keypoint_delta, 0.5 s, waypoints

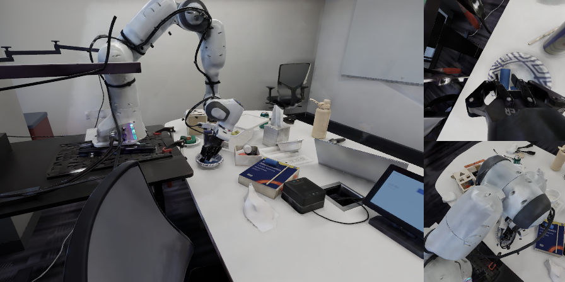R -34 550 1041, -48 88 1, 61 32 73, 42. Camera 580, 0 39 92, 100 0 0

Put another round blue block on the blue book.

R500501501505502504500498497
